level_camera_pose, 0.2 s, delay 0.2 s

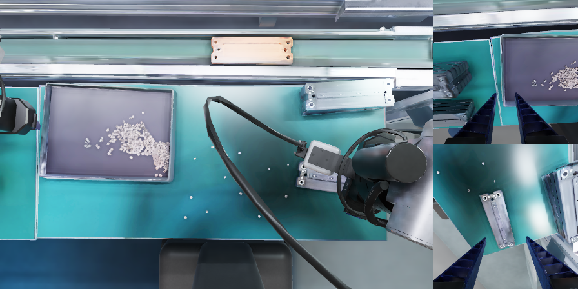R 232 610 -24, 0 100 1, 35 -1 94, 72. L -351 612 61, 0 100 1, 100 0 -4, 34. Camera 704, -1 100 4, 100 1 0
R558653244500600501535499594072 L412653265500600501600500496034

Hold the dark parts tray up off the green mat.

R559655241500600500522500597071 L411655265500600500600500496034
